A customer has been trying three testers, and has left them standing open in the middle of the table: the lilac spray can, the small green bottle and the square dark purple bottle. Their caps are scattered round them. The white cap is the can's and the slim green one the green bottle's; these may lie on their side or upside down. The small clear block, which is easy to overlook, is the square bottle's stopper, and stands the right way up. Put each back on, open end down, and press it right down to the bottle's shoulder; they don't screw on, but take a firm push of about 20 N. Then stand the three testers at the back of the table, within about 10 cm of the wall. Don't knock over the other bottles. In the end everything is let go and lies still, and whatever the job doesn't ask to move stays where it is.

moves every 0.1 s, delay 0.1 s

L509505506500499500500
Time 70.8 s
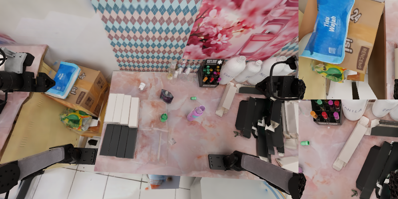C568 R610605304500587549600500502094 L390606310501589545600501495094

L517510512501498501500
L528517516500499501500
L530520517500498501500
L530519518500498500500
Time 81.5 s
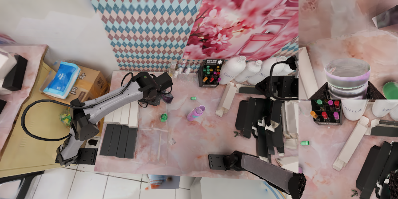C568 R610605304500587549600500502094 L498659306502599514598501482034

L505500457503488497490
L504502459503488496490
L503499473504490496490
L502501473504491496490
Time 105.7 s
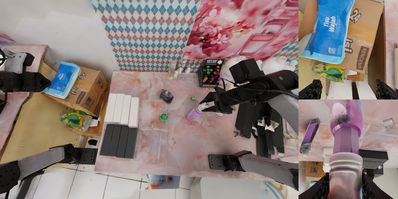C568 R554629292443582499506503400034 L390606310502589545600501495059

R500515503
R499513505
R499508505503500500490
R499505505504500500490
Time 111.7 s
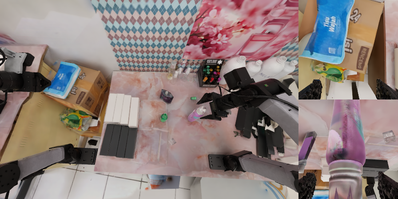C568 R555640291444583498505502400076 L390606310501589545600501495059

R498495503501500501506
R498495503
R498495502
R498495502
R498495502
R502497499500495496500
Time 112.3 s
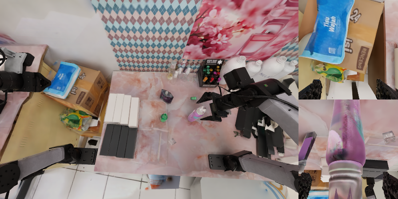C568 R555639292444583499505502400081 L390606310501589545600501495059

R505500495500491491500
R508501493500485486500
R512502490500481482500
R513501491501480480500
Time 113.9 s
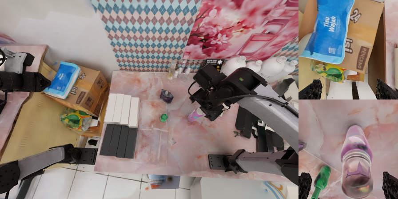C568 R554636293502600509565506424081 L390606310501589545600501495059

R515498505516486478500
R516498506518486479500
R516498507519487479500
R515495508522487481500
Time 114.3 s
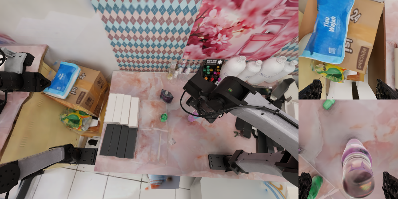C568 R554637292517596523576502435081 L390606310501589545600501495059

R513491509524487483500
R513490509525487484500
R512490510525488484500
R511490511526488485500
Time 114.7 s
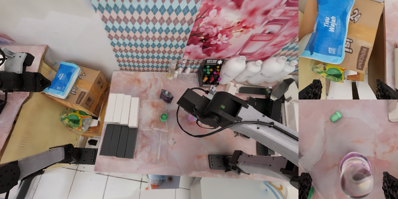C568 R554637292524587543585503447081 L390606310501589545600501495059

R510490511527489485500
R509488511528489486500
R508486511529490487500
R507486511530490488500
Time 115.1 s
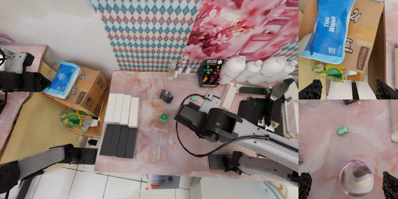C568 R554638292527573563591502459081 L390606310501589545600501495059

R507485510530491489500
R506484510531491490500
R504482510531492490500
R504483508531492491500
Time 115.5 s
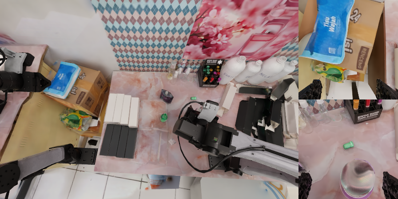C568 R554638292524554581595502470081 L390606310501589545600501495059

R504483507531493492500
R506483505528495493500
R506482505526497494500
R507484503518499496500
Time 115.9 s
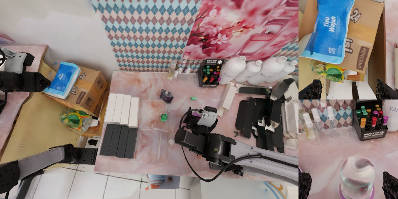C568 R553639293518534592598501480081 L390606310501589545600501495059

R509488501512501496500
R511491500507502497500
R513495499505502496500
R513495499504502496479
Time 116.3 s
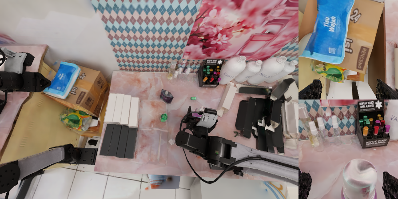C568 R553638293517530594598501482081 L390606310501589545600501495059

R512495499504502496479
R511495499504502496489
R512495499504502496500
R511495499504502497500
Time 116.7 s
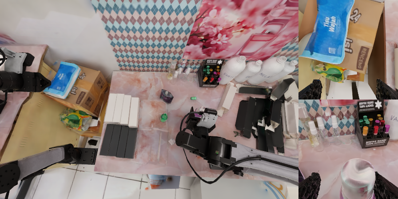C568 R554638293517530594598501482061 L390606310501589545600501495059

R511495500505502497500
R510495500504502497478
R508496500503501497478
R504497500502501498488
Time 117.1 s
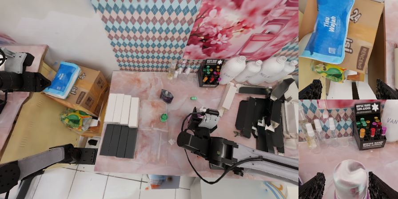C568 R556637293519527594598500480040 L390606310501589545600501495059

R502499500
hold
hold
R499501500500500500460
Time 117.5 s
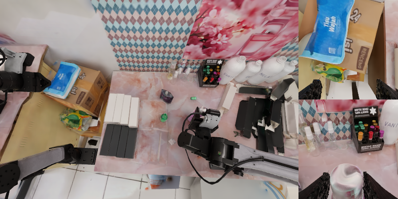C568 R556636293520525595598499480040 L390606310501589545600501495059

R499501500499500500460
R499501500499500500466
R499501500499500500466
R499501500499500500466
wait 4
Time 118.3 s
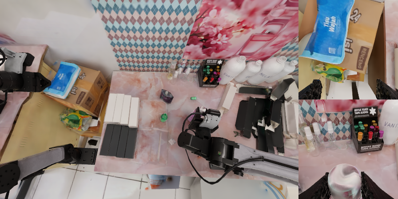C568 R557636293520525595598499480035 L390606310501589545600501495059

hold
hold
hold
hold
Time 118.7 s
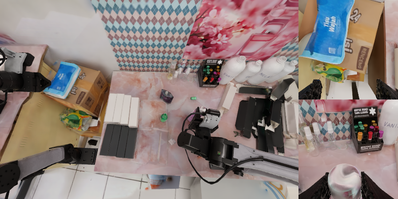C568 R556636293520525595598499479035 L390606310501589545600501495059

hold
R502493499499500498490
R504486498499500497490
R502477499500500499490
R500470500502500503490
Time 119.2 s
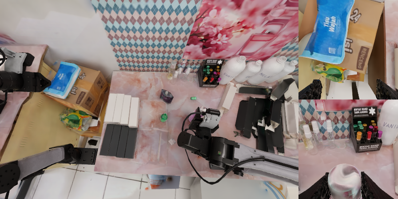C568 R557635292521527594598494480035 L390606310501589545600501495059

R500474501503501504490
R501481500503501504490
R503487500503501503490
R503490500503501503490
